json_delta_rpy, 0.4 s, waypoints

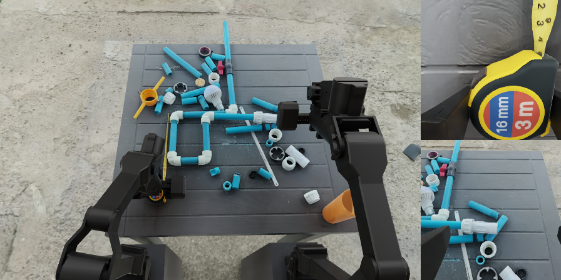R 355 -218 280, 77 1 -64, 1 -100 0, 86. L 210 184 21, 1 0 -100, -1 -100 0, 51. Camera -28 40 869, 44 -2 -90, -1 -100 2

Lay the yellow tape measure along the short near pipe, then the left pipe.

{"right": {"position": {"x": 0.0, "y": 0.0, "z": 0.1}}, "left": {"position": {"x": -0.2, "y": -0.1, "z": -2.0}, "rotation": {"roll": 0.0, "pitch": 0.1, "yaw": 0.2}, "grip": 0.19}}
